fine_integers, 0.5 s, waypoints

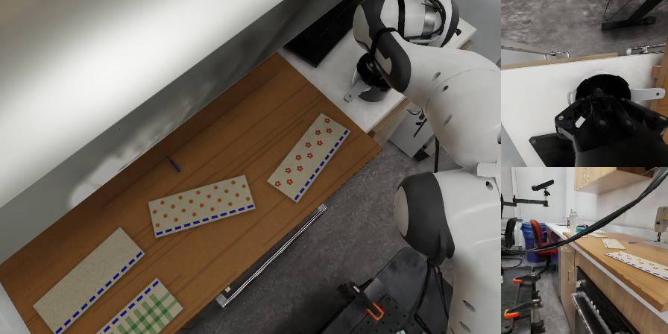R 543 -523 58, -2 -1 -100, 10 99 -1, 20. Camera 325 141 907, 28 -26 -93, -68 -73 0
54343,-52349,5771,-1596,-31163,175,2002

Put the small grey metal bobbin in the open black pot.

55230,-51939,3945,-1071,-31348,18,4
